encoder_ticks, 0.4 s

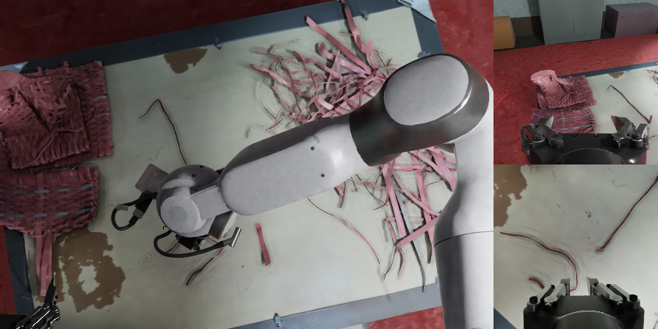R joints 20 81 -89 95 140 -39 51, 334 57 66, 0 0 -100, 74 -68 0, 24. L joints 120 -72 -69 -137 -28 29 29, 297 324 239, 79 -21 -57, -25 -97 2, 88. Camera 133 24 1358, 23 -5 -97, -20 -98 0
2280,2966,1038,3129,3644,1599,2633,24,3415,1234,1260,493,1732,2378,2381,88

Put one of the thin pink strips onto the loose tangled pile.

2267,2972,1035,3114,3632,1601,2625,25,3415,1234,1260,493,1732,2378,2381,88
